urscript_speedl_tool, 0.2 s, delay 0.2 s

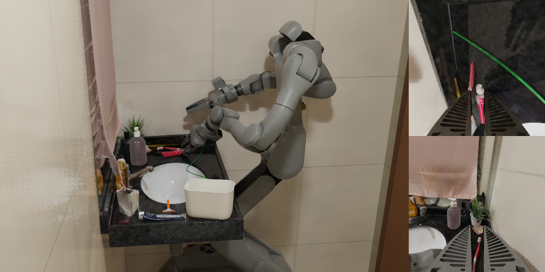R -71 622 2067, -93 37 -7, -11 -9 99, 24. L -99 808 2032, -53 67 52, 12 66 -74, 26. Camera 836, 0 34 94, 100 0 0

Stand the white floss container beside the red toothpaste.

speedl(in_tool([0.000, 0.000, 0.000, 0.00, 0.00, 0.00]), a=5) # right
rq_move(200) # right
speedl(in_tool([-0.006, -0.016, -0.071, 0.00, 0.00, 0.00]), a=5) # left
rq_move(195) # left
